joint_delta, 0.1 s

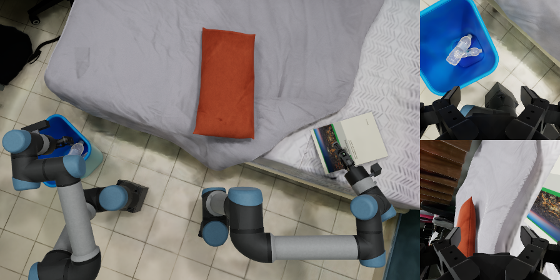R joints -249 -76 68 -38 -30 -68, 494 -574 638, 69 63 -35, -2 -47 -88, 85. L joints -154 -126 105 -72 -91 -13, 149 470 577, 6 2 -100, 63 -77 3, 85. Camera 194 -158 1804, 14 5 -99, 32 -95 0

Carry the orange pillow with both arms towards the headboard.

R541377655521499522501 L500500500500500500501
